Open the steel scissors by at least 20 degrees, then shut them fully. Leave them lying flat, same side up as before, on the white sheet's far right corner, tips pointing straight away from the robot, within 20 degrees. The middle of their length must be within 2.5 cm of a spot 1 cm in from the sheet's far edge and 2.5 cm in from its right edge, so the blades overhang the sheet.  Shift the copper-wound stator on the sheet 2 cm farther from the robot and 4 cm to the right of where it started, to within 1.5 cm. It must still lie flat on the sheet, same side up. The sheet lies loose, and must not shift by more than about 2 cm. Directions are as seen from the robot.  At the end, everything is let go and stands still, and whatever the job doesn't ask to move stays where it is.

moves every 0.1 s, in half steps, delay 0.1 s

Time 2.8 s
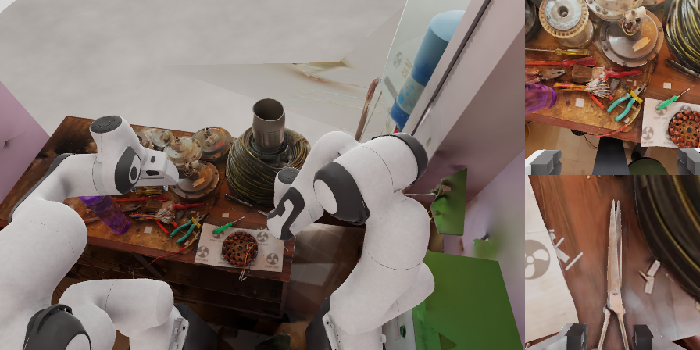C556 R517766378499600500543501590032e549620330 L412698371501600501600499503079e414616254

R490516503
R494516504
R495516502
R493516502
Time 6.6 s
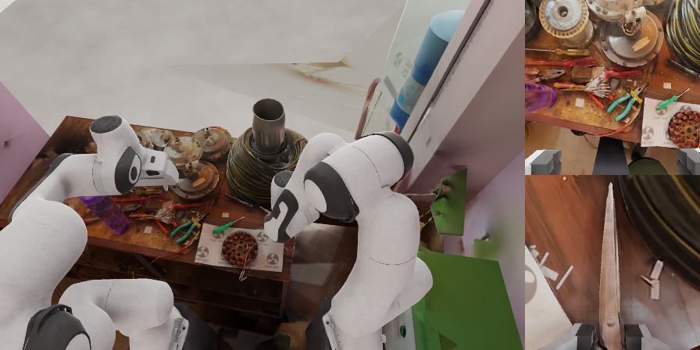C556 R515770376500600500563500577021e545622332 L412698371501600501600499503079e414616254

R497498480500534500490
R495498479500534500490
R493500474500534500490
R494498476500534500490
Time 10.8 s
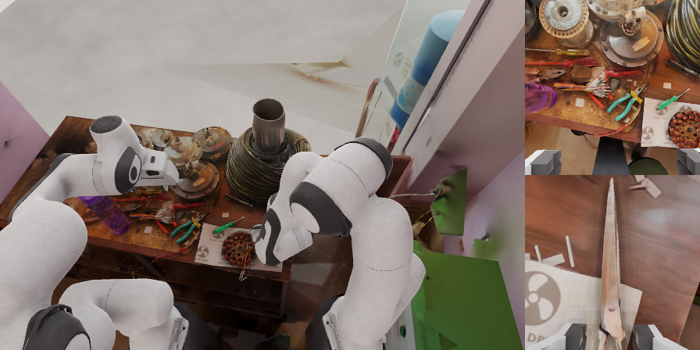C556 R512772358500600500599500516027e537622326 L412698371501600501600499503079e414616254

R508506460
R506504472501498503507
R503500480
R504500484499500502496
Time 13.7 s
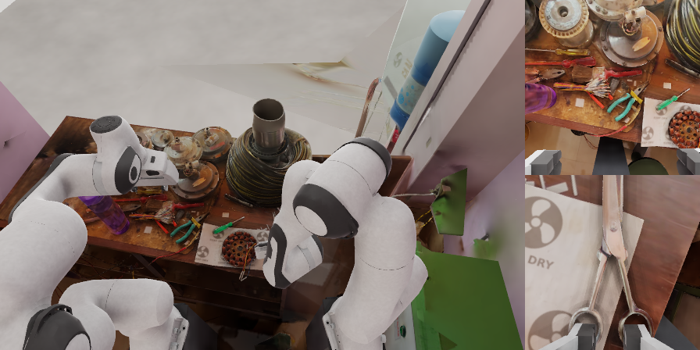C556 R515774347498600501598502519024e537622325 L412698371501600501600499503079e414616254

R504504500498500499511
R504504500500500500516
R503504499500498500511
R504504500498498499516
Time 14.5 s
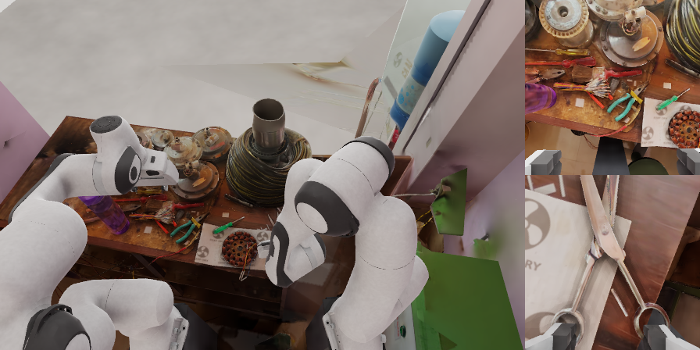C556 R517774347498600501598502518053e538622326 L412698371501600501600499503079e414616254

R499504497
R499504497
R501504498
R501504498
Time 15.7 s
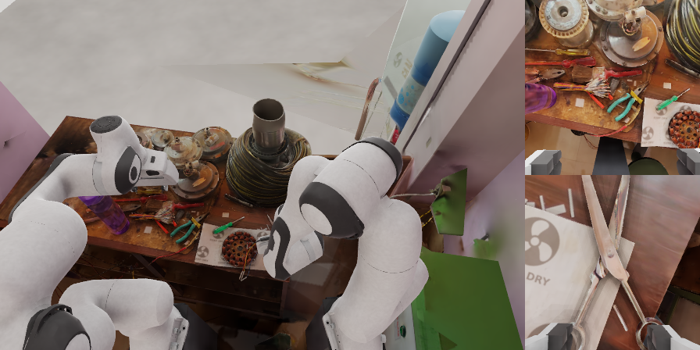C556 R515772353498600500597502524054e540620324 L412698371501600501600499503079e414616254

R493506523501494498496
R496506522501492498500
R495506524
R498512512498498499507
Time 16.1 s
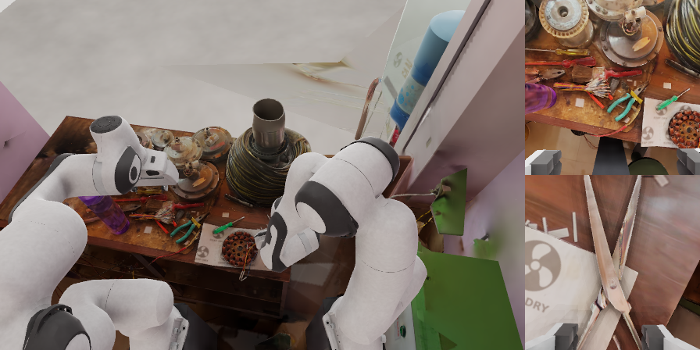C556 R514772357499600500596501528046e539621325 L412698371501600501600499503079e414616254

R499516502500498500506
R502514501500500500505
R498508499500506500460
R494502498500512500460
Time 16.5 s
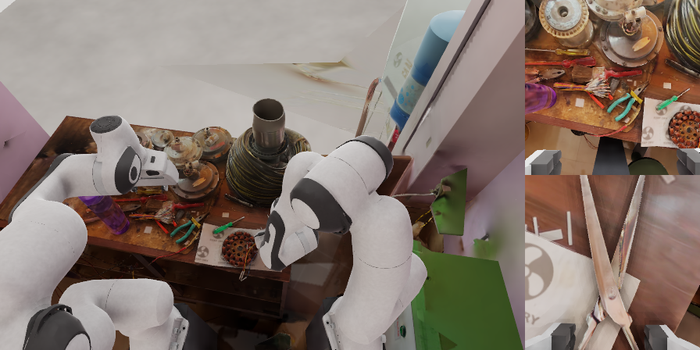C556 R514775358500600500596500527038e537623328 L412698371501600501600499503079e414616254

R496502499500516500472
R493502495500520500486
R491502495500524500486
R489500494500526500486
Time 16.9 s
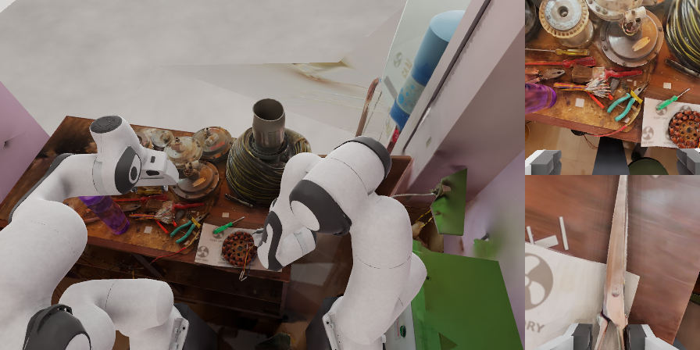C556 R513775358500600500599500514025e537623327 L412698371501600501600499503079e414616254

R493502497500514500490
R494502498
R500502500500500500514
R502500501500500500512
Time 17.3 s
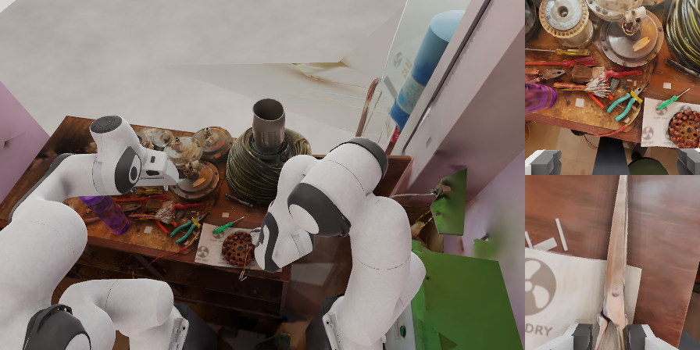C556 R512775357500600500600500506025e535623326 L412698371501600501600499503079e414616254

R502500501500500500511
R502500501
R500500500
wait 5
R496478500
R494454500
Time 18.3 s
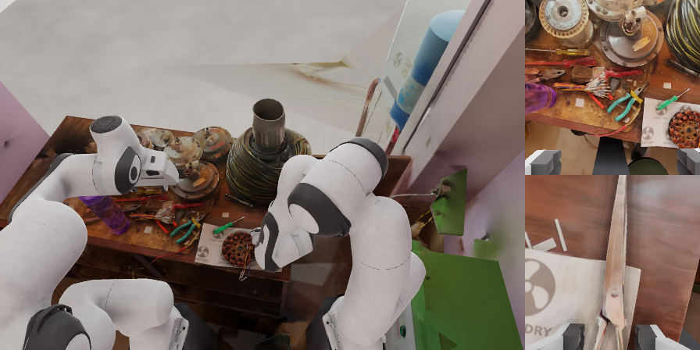C556 R512774357500600500600500506036e536623325 L412698371501600501600499503079e414616254

R456436492
R425438485
R412468484500500496500
R429490490498500493500
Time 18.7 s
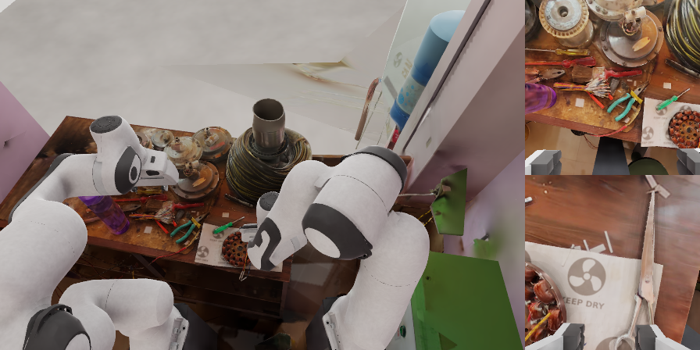C556 R501763355499600500600501506036e539617314 L412698371501600501600499503079e414616254

R439500497501500492500
R458498499
R453498493500500496506
R448502496500500496506
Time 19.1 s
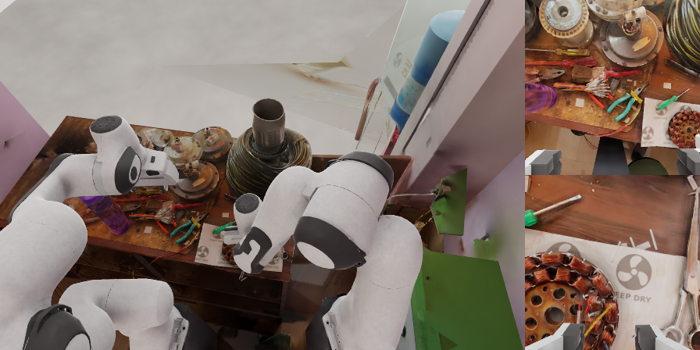C556 R489762353503600500600497507037e534619311 L412698371501600501600499503079e414616254

R424502491500500494505
R450502492
R461506496500500496505
R461506500501500496505
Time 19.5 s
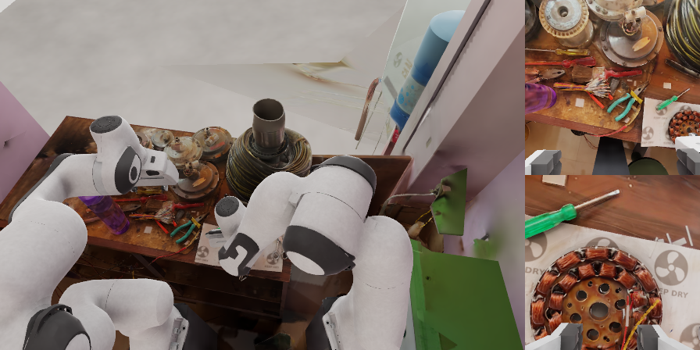C556 R478763351506600500600494507040e528621310 L412698371501600501600499503079e414616254

R447510493
R454510491
R475506499499500497500
R482506502
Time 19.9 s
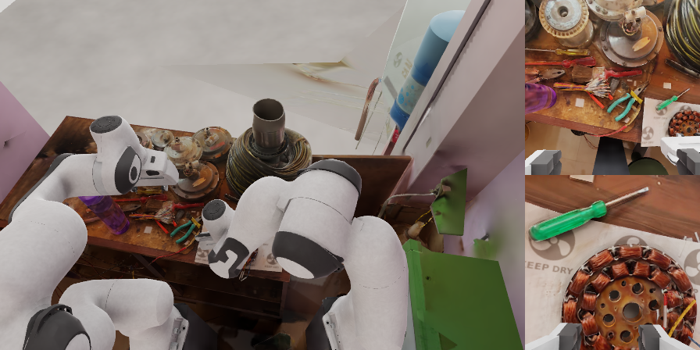C556 R469765350508600501599492508041e524624310 L412698371501600501600499503079e414616254

R482508497
R484510498
R485510499
R487508500
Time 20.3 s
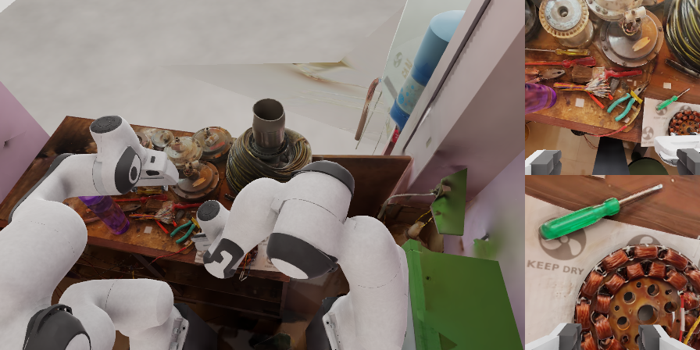C556 R466766350508600500599492508041e522626311 L412698371501600501600499503079e414616254

R486508497
R485508499
R489506500
R496502500
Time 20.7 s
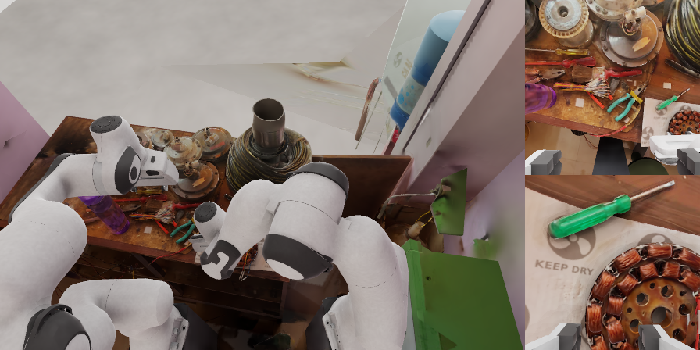C556 R463768349508600500599492508041e520627311 L412698371501600501600499503079e414616254

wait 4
R500506500
R501512498500504500500
R501514498
R498514499
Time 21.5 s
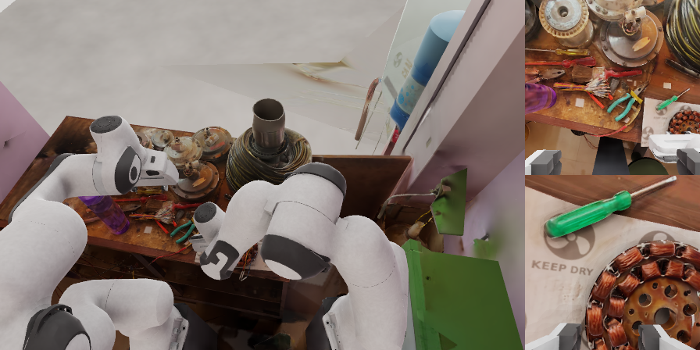C556 R464769349509600500599491506041e519628311 L412698371501600501600499503079e414616254

R497514501
R497512501
R497510501
R499506502
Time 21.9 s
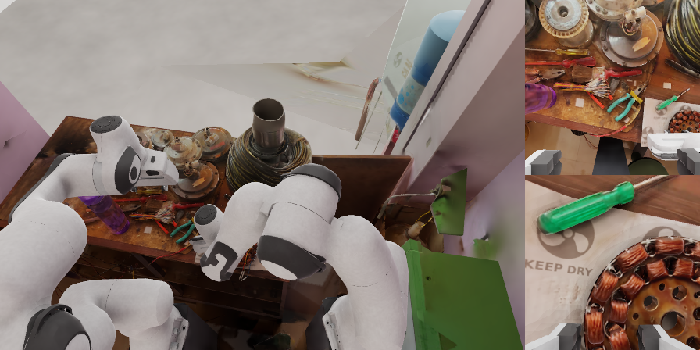C556 R463771349509600500599491506041e517629312 L412698371501600501600499503079e414616254

R499506502
R500508500
R498508499
R500500500
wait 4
R500498500
R500498500500500500480
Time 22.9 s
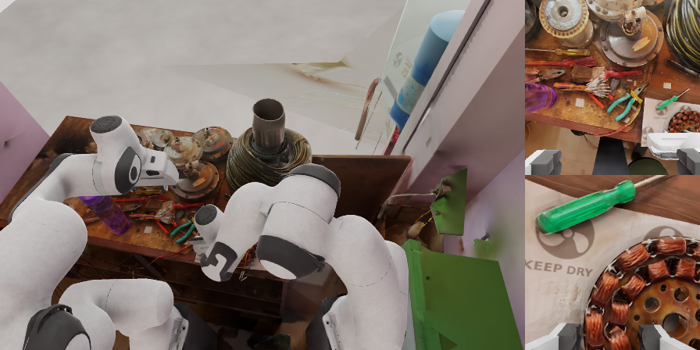C556 R463772349508600500599492506042e517630312 L412698371501600501600499503079e414616254

R500498500500500500480
R500500500500500500489
R500500500500500500489
R500500500500500500489
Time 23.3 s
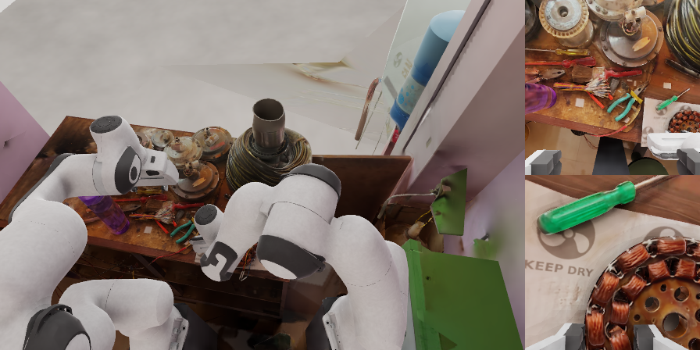C556 R463771349508600500599492506034e518629312 L412698371501600501600499503079e414616254

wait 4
R506488502
R511476506
R526476516
R532482523
R530494522
R520500514
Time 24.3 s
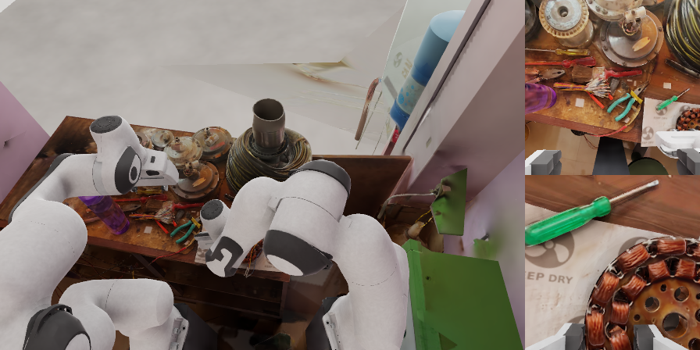C556 R469769352509600500599491506034e521627312 L412698371501600501600499503079e414616254

R511498511
R511496511
R512496513
R505500508
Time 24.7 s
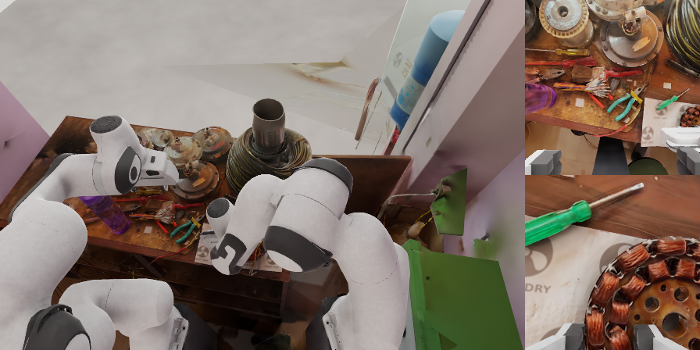C556 R473770354509600500599491506034e521627314 L412698371501600501600499503079e414616254

R499506504
R495510502
R495508502
R494502504
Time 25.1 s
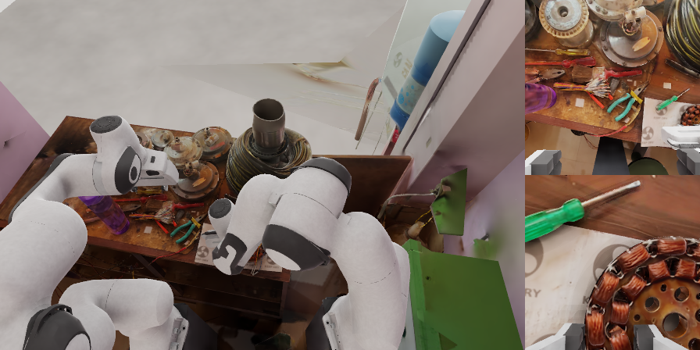C556 R473771354509600500599491506034e521627314 L412698371501600501600499503079e414616254

R494502504
R494502504
R494502504
R494502504
R496502505
R494502504
R494502504
R496502505500500500514
R496502505500500500513
R496502505500500500512
hold
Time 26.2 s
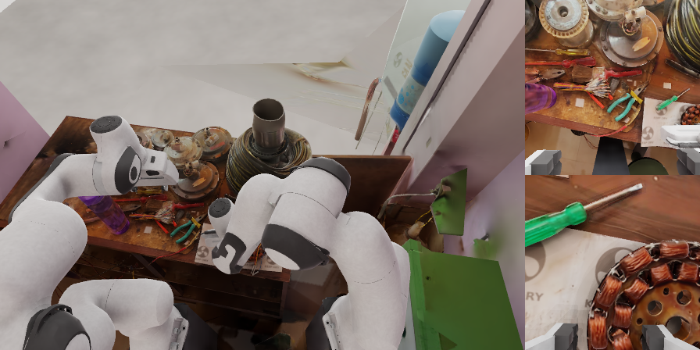C556 R473772355508600500599492506046e521628315 L412698371501600501600499503079e414616254

hold
hold
R501478498
R501456498
R515422499
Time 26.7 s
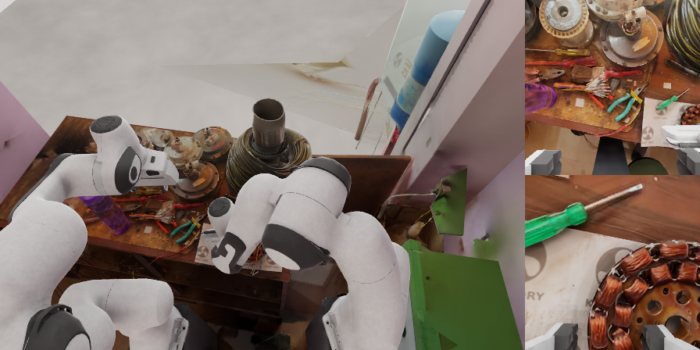C556 R472768355508600499599492506046e524625313 L412698371501600501600499503079e414616254

R532408501
R546406502
R551410502
R542432501
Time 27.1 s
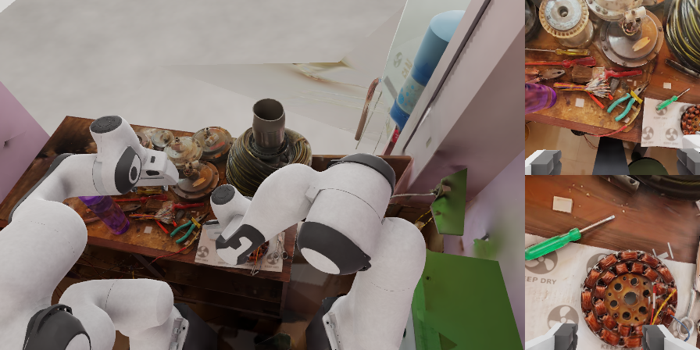C556 R480749355508600499599492506046e539616309 L412698371501600501600499503079e414616254

R533448502
R516478502
R506494502
hold
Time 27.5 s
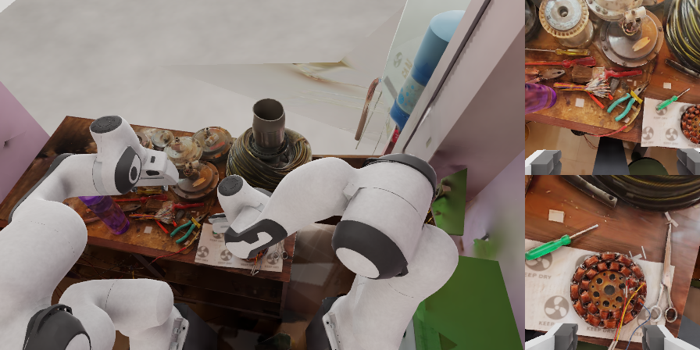C556 R484743355509600499599492506046e549612306 L412698371501600501600499503079e414616254

hold
hold
hold
hold
hold
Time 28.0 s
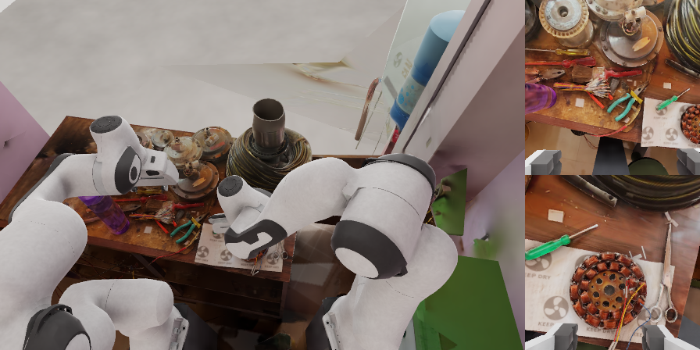C556 R484743355509600500599491506046e549612306 L412698371501600501600499503079e414616254

hold
hold
hold
hold
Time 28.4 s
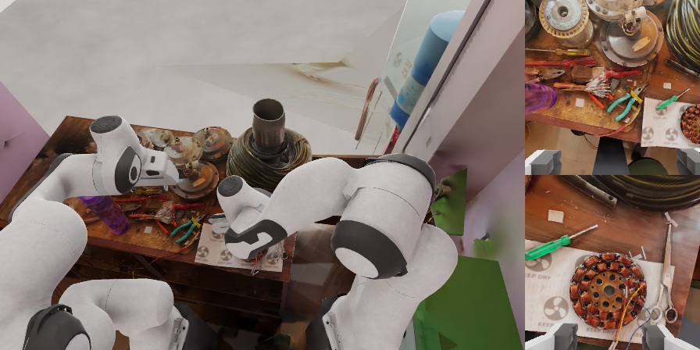C556 R484743355509600500599491506046e549612306 L412698371501600501600499503079e414616254

hold
hold
hold
hold
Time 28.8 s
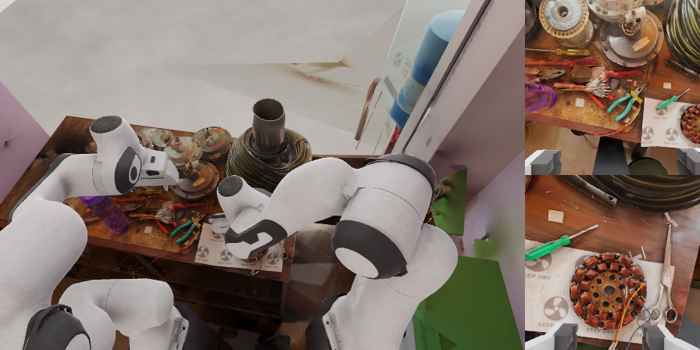C556 R484743355509600500599491506046e549612306 L412698371501600501600499503079e414616254

done
